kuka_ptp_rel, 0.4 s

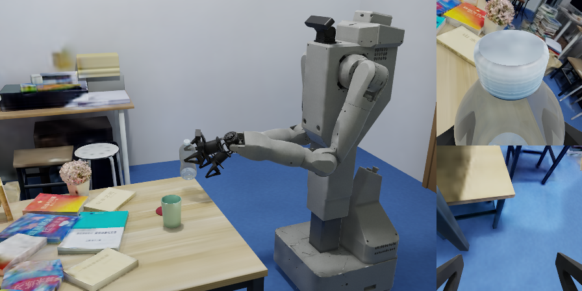R joints 7 -10 1 97 0 -41 -1, 585 -290 -46, 76 -10 -64, 2 -98 18, 89. L joints 21 -2 -11 -86 28 39 -1, 775 24 189, 84 -43 -33, -28 -87 40, 64. Torso joints -380. Base. Camera 1293 1734 882, -34 -88 -34, -93 36 0

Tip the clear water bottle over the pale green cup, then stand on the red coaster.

L: PTP_REL {A1 4.89, A2 -2.50, A3 12.65, A4 9.31, A5 16.36, A6 1.19, A7 1.51}
L: GRIP(44.9)
SET_base({forward 0.0, left -0.1, turn_left 0.05})
